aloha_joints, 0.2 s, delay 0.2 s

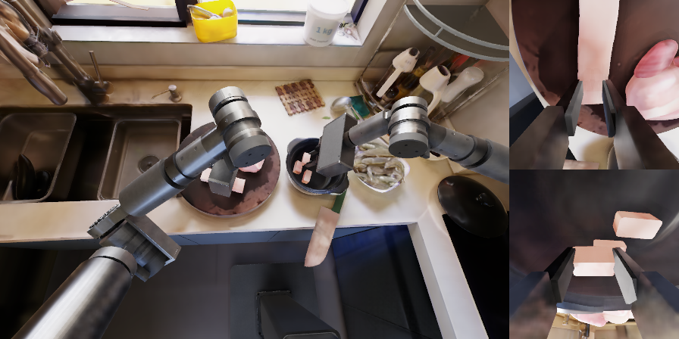R joints -19 83 13 -79 -110 -74 -4, 537 -41 61, 12 36 -93, -95 30 -1, 32. L joints -134 -90 144 -101 -39 125 -142, 468 202 101, 2 5 -100, 96 -29 0, 17. Camera 249 172 654, 40 -6 -92, -4 -100 5
[-2.336, -1.579, 2.512, -1.755, -0.680, 2.174, -2.478, 0.21, -0.337, 1.445, 0.226, -1.382, -1.914, -1.292, -0.062, 0.40]

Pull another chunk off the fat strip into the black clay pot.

[-2.336, -1.579, 2.512, -1.755, -0.680, 2.174, -2.478, 0.20, -0.361, 1.448, 0.213, -1.370, -1.932, -1.269, -0.070, 0.54]
